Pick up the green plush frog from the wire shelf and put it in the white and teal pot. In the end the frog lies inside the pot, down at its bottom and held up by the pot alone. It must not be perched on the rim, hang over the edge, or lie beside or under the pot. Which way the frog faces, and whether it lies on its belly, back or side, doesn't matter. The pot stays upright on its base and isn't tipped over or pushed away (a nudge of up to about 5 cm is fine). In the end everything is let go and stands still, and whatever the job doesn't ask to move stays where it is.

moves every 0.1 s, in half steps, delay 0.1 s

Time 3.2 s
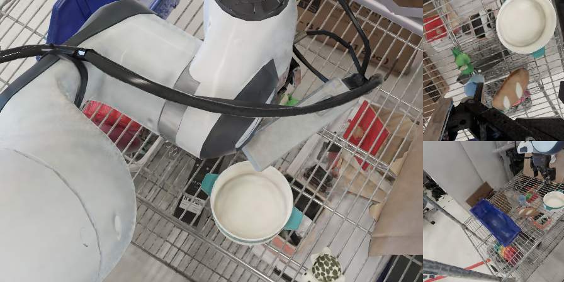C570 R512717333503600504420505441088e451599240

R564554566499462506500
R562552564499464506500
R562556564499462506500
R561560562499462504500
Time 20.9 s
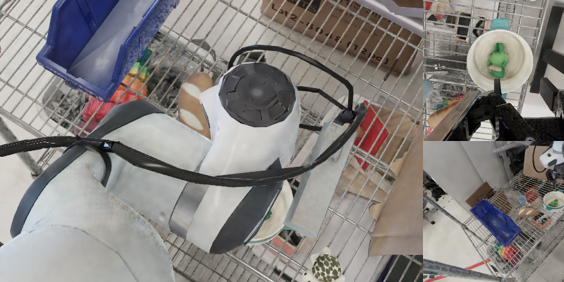C570 R513732311502600500461501408051e457597232

R493488492
R497492495
R496498497
hold
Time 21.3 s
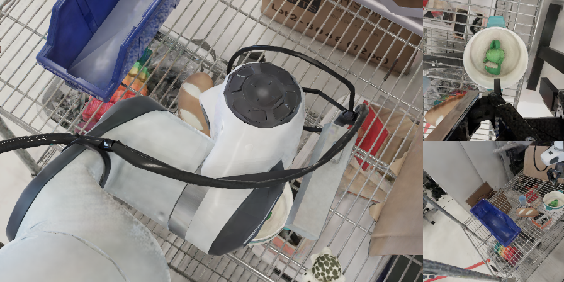C570 R512730310500600500462500407051e456596231

hold
hold
R504502503
R504500503
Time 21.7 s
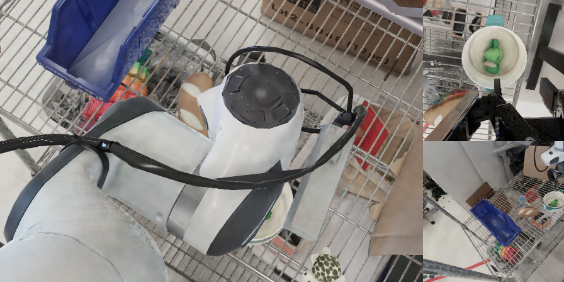C570 R512730310500600499462499407051e456596231

R504500503
R504500503
R504500503
R504500503
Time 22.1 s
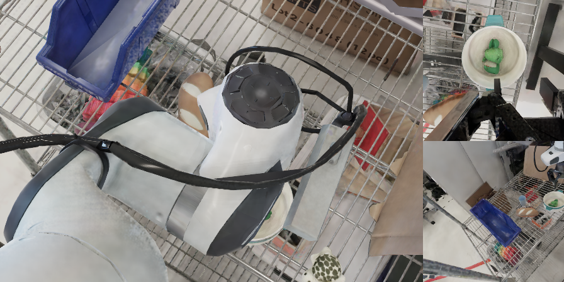C570 R512730310500600499462499407051e456596231

R504500503
R504500503
R504500503
R504502503
